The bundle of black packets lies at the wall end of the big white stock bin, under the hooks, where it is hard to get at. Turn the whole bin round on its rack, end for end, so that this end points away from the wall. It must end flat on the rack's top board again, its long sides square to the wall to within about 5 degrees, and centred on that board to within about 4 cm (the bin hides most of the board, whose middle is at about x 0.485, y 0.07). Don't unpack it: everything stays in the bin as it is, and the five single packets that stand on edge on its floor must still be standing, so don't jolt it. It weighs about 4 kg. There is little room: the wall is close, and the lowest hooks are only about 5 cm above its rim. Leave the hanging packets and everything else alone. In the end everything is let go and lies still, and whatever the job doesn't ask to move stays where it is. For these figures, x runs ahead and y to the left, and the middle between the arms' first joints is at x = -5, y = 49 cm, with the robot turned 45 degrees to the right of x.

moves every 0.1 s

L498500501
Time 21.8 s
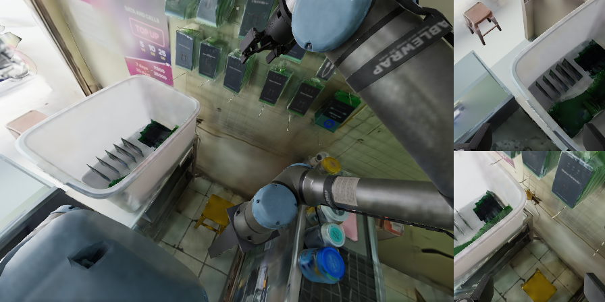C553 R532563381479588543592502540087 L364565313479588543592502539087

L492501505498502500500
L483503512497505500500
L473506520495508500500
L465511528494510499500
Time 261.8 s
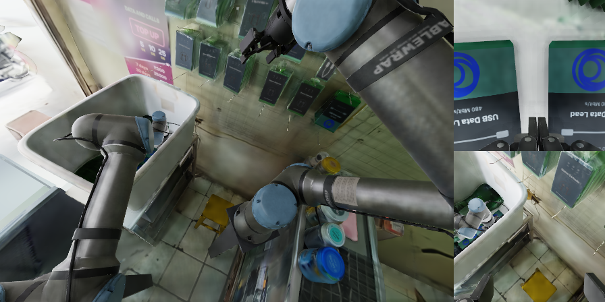C553 R532563381480588543592502540087 L438760429501600501540499591004

L499498502
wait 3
L499502501
L498504501500502500496
L498506500500502500514
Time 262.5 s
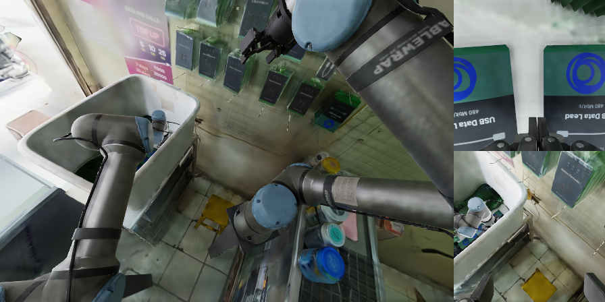C553 R532563381480588543592502540087 L437760430501600502541498591003

L499509497
L500508497
L500507498500500500489
L500506498500500500486
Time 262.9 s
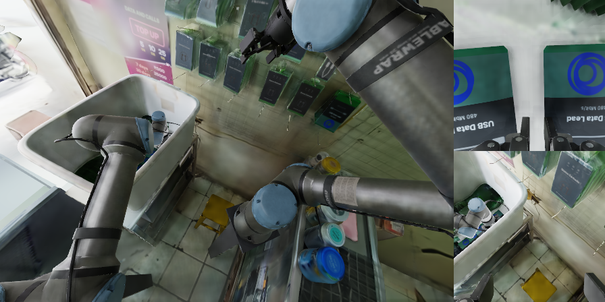C553 R532563381480588543592502540087 L437761430501600502542498591010

L500505498499500500487
L501505499
L502505501
L504505503
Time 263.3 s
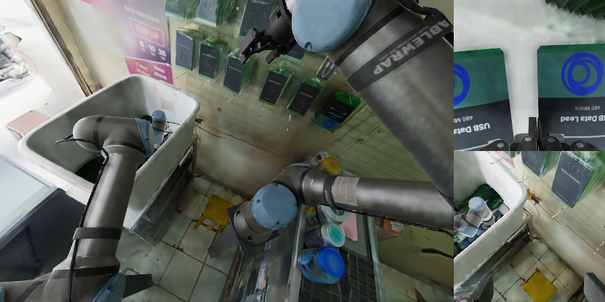C553 R532563381480588543592502540087 L437761431501600502542498591004

L505505503
L506505503
L505505503
L505505504
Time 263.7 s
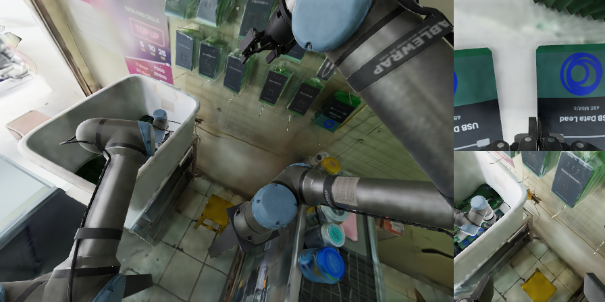C553 R532563381480588543592502540087 L439761434501600502542498591004

L505505504
L504505501
L504505500500500500524
L504505500500500500524
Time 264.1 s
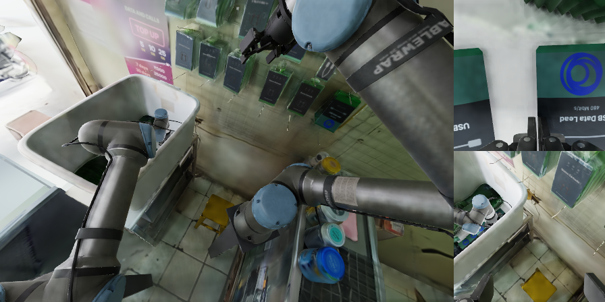C553 R532563381480588543592502540087 L439761436501600502542498591012

L505505502500500500522
L504505501499500500509
L503505499
L503505499
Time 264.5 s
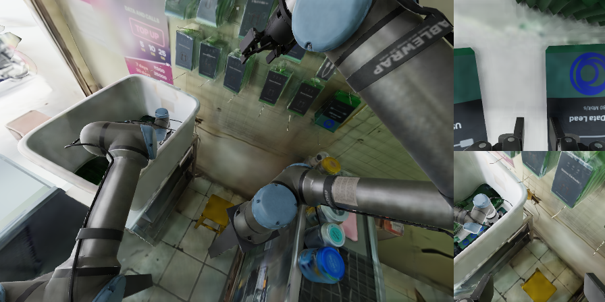C553 R532563381480588543592502540087 L440761438501600502542498591028

L504505499
L504505500
L503505499
L503505499
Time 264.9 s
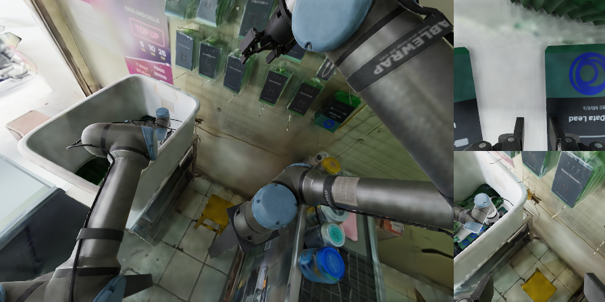C553 R532563381480588543592502540087 L441761439501600502542498591028

L503505499
L503505499
L503506499
L503505499
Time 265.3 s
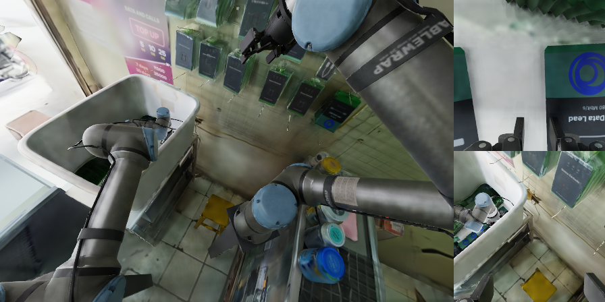C553 R532563381480588543592502540087 L441761440501600502542497591028

L503505499
L503505498
L503505498
L503506498
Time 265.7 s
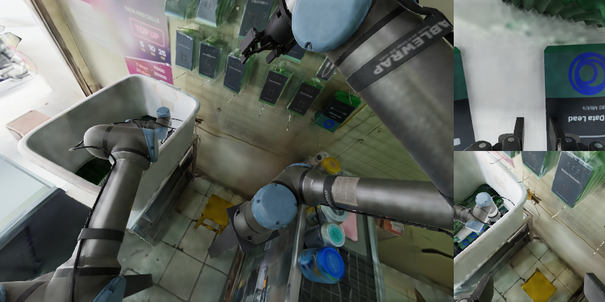C553 R532563381480588543592502540087 L442761441501600502542498591028

L503506498
L503506498
L502505498
L502505498
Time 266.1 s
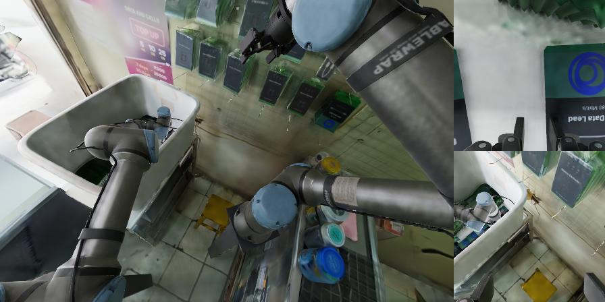C553 R532563381480588543592502540087 L442761441501600502542497591028

L502505497
L502505497
L502505496
L502505496
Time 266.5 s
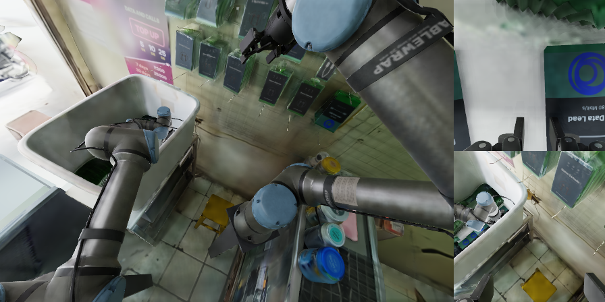C553 R532563381480588543592502540087 L442761442501600502542497591028

L502505496
L502505496
L501504497
L501503497
L501503497
L501503497
L501503498
L501503498
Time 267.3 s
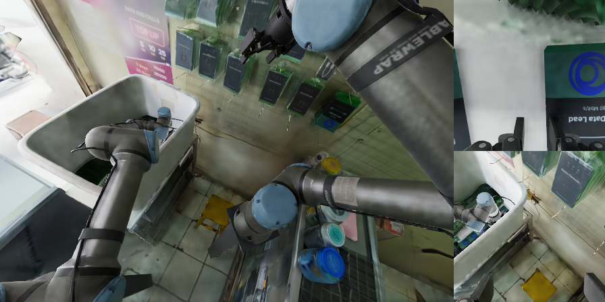C553 R532563381480588543592502540087 L442762441501600502542498591028

L501503498
L501503497
L501503497
L500503497
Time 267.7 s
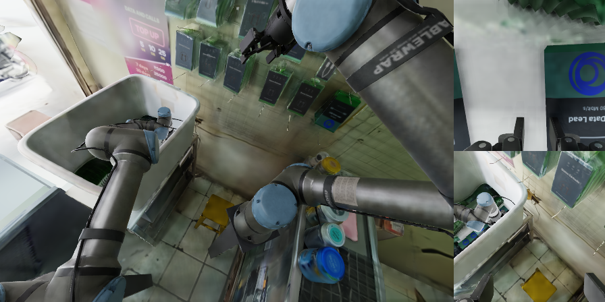C553 R532563381480588543592502540087 L443762441501600502542498591028

L500503497
L500503497
L501500498
L501498498
L500496497
L500494498
L500494499
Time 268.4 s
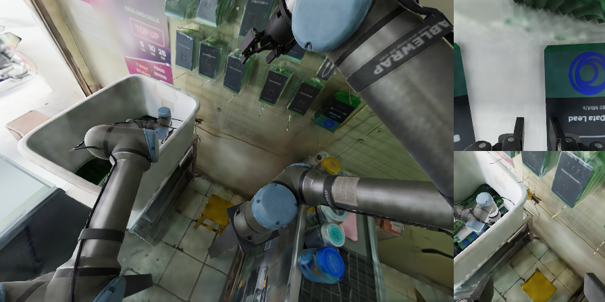C553 R532563381480588543592502540087 L443761440501600501542498591028

L500494501
L499496498
L498496497
L497497495
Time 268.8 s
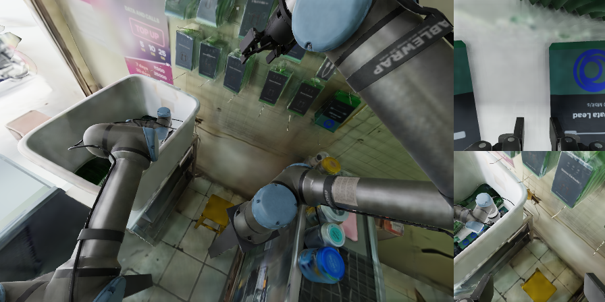C553 R532563381480588543592502540087 L443761438501600501542499591028

L496496498
L496497498
L497497499500499500500
L497498498
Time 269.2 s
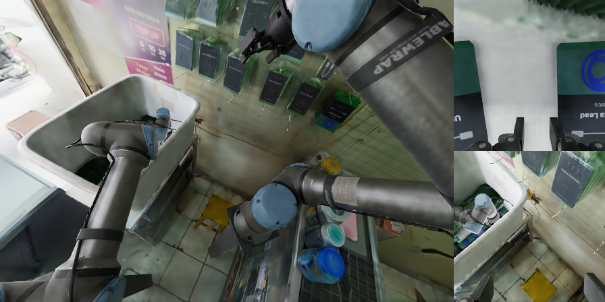C553 R532563381480588543592502540087 L442761437501600501542499591028

L497498498500498500500
L497498498
L497497499500499501500
L497497499
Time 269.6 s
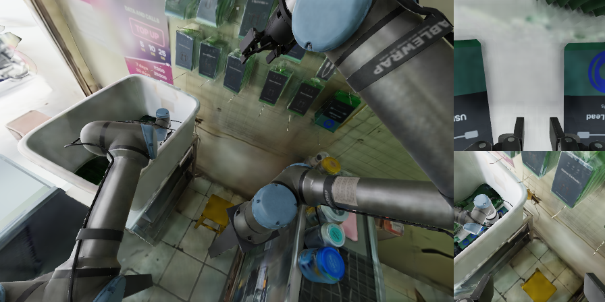C553 R532563381480588543592502540087 L441761436500600500540500591028

L497497499499499500500
L499498499
L499498501
L499500502
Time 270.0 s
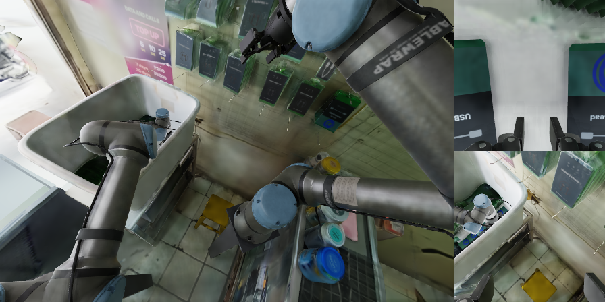C553 R532563381480588543592502540087 L441761435501600499540500592028

L499501502
L499502502
L499503500
L499503500
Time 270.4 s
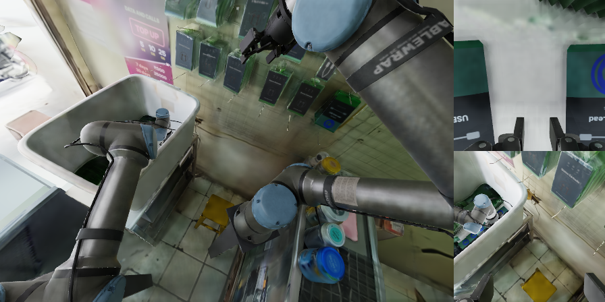C553 R532563381480588543592502540087 L441761435501600500540500592028

L499503500
L499504500
L499502500
hold
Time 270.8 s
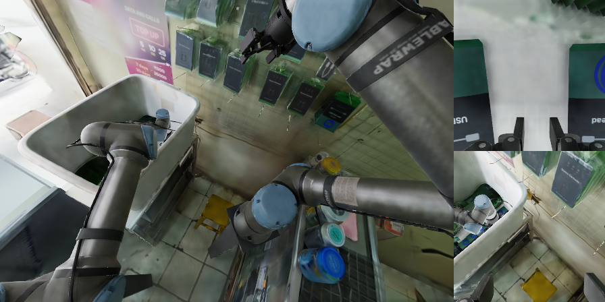C553 R532563381480588543592502540087 L441762435501600499540500592028

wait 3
L499501501
L499502501
L500502501
hold
